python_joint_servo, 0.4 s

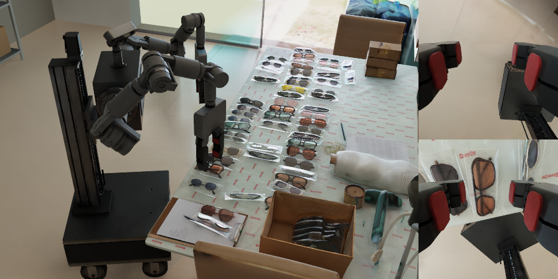R joints 44 90 111 70 -16 67 61, 460 -222 71, 0 0 -100, -64 -77 0, 95. L joints -149 -62 126 -111 -73 133 -66, 460 434 44, 0 0 -100, 2 -100 0, 106. Torso joints 395. Base. Head -40 40. Camera 325 -1878 1324, 6 82 -56, 100 -8 0
right.servo_j([0.768, 1.570, 1.939, 1.225, -0.286, 1.161, 1.060])
right.gripper.move(0.095)
left.servo_j([-2.608, -1.075, 2.193, -1.938, -1.268, 2.326, -1.159])
left.gripper.move(0.106)
torso.move(0.395)
base.move(0.000, 0.000, 0.000)
head.move(-0.698, 0.698)

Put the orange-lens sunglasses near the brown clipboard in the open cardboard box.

right.servo_j([0.759, 1.580, 1.940, 1.216, -0.284, 1.158, 1.065])
right.gripper.move(0.088)
base.move(0.000, 0.000, 0.001)
head.move(-0.696, 0.697)
